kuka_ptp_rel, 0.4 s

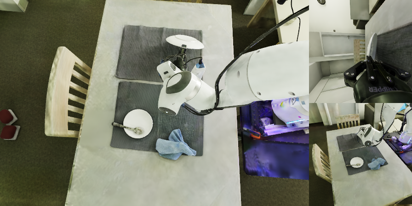R joints 23 41 -23 -114 -62 107 56, 509 -229 135, -19 -95 -24, 3 23 -97, 5. Camera 607 247 838, 2 -27 -96, -100 -8 0

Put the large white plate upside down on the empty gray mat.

PTP_REL {A1 0.81, A2 0.32, A3 -0.76, A4 0.16, A5 0.72, A6 0.37, A7 -0.02}
GRIP(20.7)
